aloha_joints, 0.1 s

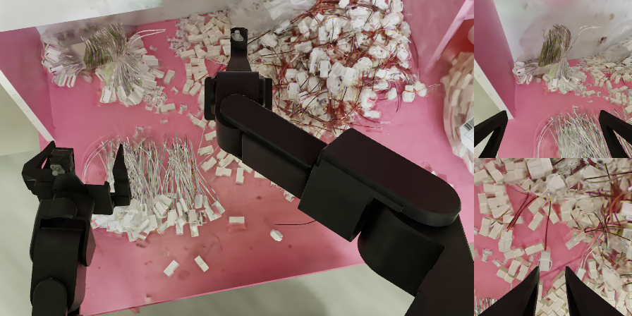R joints -56 2 77 -58 -68 -53 57, 554 2 48, 30 0 -95, 2 -100 0, 28. L joints -4 -5 1 106 5 -1 -31, 442 225 118, 94 -2 -34, -2 -100 0, 99. Camera 117 -10 1053, 33 1 -95, 3 -100 0
[-0.076, -0.085, 0.011, 1.852, 0.092, -0.010, -0.548, 0.99, -0.975, 0.034, 1.352, -1.006, -1.188, -0.931, 0.990, 0.28]

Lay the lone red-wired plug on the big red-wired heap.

[-0.079, -0.083, 0.009, 1.849, 0.089, -0.009, -0.541, 0.99, -0.969, 0.018, 1.345, -0.980, -1.192, -0.922, 0.980, 0.29]
